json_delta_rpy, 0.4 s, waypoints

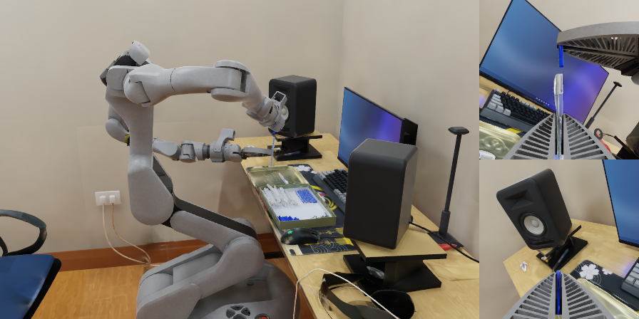R 523 143 257, 37 82 -44, 76 -54 -36, 4. L 480 100 157, 95 -31 4, -28 -77 57, 7. Camera 108 -1759 819, 13 93 -34, 99 -13 0

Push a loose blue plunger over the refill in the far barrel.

{"right": {"position": {"x": -0.4, "y": -1.1, "z": -2.4}, "rotation": {"roll": -0.3, "pitch": -0.3, "yaw": 0.2}, "grip": 0.01}, "left": {"position": {"x": 0.1, "y": -0.1, "z": -0.2}, "grip": 0.01}}
